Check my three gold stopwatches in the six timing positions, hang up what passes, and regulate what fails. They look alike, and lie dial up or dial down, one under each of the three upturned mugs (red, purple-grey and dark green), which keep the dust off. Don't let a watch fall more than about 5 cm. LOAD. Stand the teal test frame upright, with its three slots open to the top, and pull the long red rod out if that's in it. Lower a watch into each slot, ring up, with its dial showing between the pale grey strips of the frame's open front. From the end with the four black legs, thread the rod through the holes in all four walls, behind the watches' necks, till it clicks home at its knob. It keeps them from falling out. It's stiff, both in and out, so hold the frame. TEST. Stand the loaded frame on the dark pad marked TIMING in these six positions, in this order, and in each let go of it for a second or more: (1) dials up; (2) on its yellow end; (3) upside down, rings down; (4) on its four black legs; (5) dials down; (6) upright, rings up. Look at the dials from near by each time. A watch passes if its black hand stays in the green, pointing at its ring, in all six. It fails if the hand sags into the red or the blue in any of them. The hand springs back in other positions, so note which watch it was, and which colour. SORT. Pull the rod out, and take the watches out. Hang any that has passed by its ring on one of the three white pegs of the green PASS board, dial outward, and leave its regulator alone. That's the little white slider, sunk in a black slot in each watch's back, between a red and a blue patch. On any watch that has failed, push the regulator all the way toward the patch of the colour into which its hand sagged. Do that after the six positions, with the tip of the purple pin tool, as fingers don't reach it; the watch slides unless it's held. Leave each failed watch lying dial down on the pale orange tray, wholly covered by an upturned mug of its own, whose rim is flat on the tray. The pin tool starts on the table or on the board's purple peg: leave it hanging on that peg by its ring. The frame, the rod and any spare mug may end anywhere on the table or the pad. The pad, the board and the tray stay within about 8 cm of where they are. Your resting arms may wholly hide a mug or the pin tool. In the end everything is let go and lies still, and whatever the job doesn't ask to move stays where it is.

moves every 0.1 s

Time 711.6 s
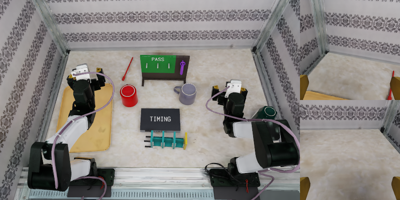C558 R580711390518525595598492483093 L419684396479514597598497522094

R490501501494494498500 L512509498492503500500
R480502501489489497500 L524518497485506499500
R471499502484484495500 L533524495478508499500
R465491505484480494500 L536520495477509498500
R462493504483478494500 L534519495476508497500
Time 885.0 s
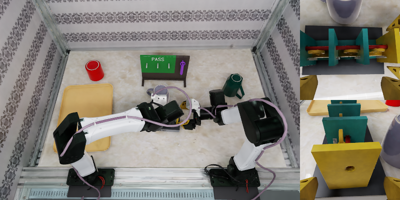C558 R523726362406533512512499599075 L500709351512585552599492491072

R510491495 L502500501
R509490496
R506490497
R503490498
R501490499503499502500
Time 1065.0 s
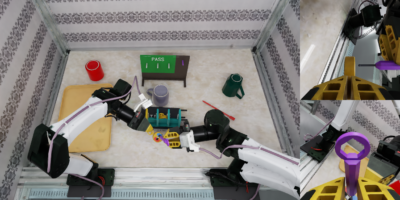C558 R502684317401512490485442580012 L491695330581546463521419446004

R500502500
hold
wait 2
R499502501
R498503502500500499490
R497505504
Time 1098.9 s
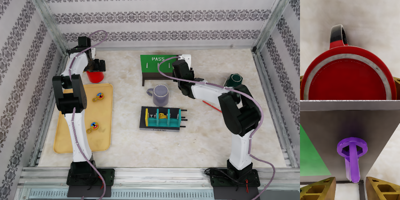C558 R529712419507551586600497493033 L411727433493591541600504509085

R501502499 L499421486515499502500
R501502499 L499425495517499502500
R500499495 L499434486517498502500
R500497491500500500500 L499444479516497501500
R501496490 L498450480516496501500
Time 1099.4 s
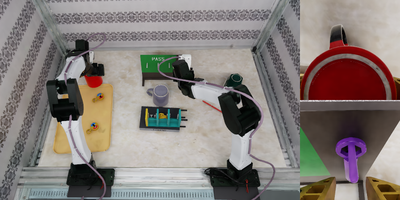C558 R530712419508551586600497493033 L412722419493592538600503509085

R502494487500499500500 L497449482518496501500
R502492484 L497447486521495502500
R501490482 L497448484521495502500
R499481476501496501500 L496451481520495502500
R498476469502494501500 L495454481520494503500
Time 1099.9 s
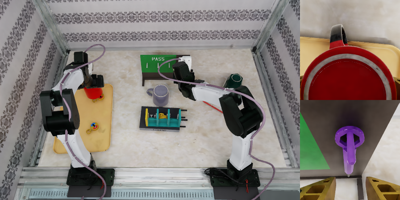C558 R530712416507552585600497494033 L413723402493592539599502513085

R499475463501492501500 L494457480520494503500
R498479471501493501500 L493455492520494503500
R497486475498489499500 L491457493520494504500
R498495475495485496500 L490460490519494504500
R498500471493482494500 L490464481518493504500
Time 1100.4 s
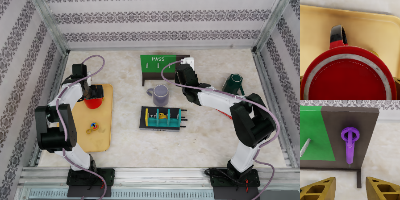C558 R530706408500551586600497502033 L414723388493591541599501516085

R499499475494484495500 L490462489517494504500
R498498476494483495500 L489465489517493504500
R499499476494482494500 L488467486517493504500
R502500473493481493500 L488470477517492504500
R503500477494484494500 L488469487516493505500
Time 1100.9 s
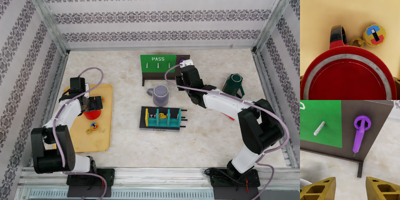C558 R529705403489555583598491518033 L414724373491590543598500520085

R502499473493481493494 L488467503516494505500
R501500469491477492494 L489467515515495505500
R502501463490474491493 L489468516514496504500
R502501461489472490500 L489468517514496504500
R502503458489470489500 L490468517514496504500
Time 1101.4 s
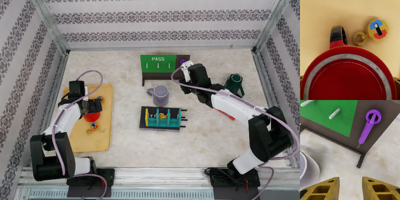C558 R530703396478563574590484540025 L414723371490589544598500521085

R501505457488469489500 L490468517514496504500
R500504457488469490500 L491470516513497504500
R499501457488469491500 L493474515511498503500
R498496458489469491500 L495482513508499502500
R498491459490469492500 L498488510505499501500
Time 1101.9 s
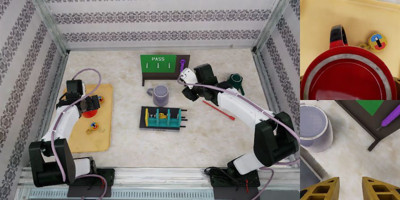C558 R532706385468577556571480568025 L412717374486584552597501524085

R499490458491469493500 L499491508503500501500
R500491457490469493500 L500494505
R501492455489469493500 L501497503
R501492455489469493500
R501494456489470494500
